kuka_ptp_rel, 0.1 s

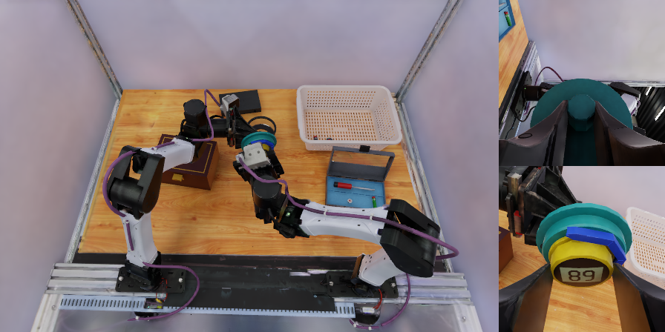R joints 66 87 50 35 57 -14, 296 -5 250, 99 16 -2, 16 -95 27, 58. L joints -19 112 68 44 68 -91, 361 -1 240, 5 -100 0, 3 0 100, 24. Camera -167 0 976, 50 3 -86, 2 -100 -2

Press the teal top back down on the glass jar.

R: PTP_REL {A1 0.51, A2 0.74, A3 0.75, A4 -0.12, A5 0.56, A6 0.03}
R: GRIP(17.1)
L: GRIP(0.0)
